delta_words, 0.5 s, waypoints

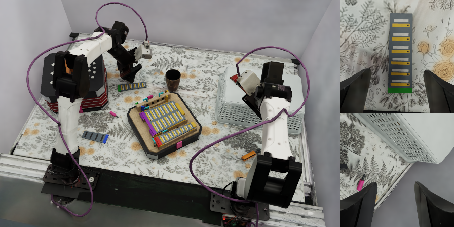R 347 787 572, 19 82 54, 71 -50 50, 43. L -161 909 842, 48 87 11, 20 1 -98, 60. Camera 988, 1 82 57, 100 -1 0

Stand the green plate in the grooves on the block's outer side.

R right 0 open 1 L right 1 down 43 near 2 tipnear 1 cw 1 open 1
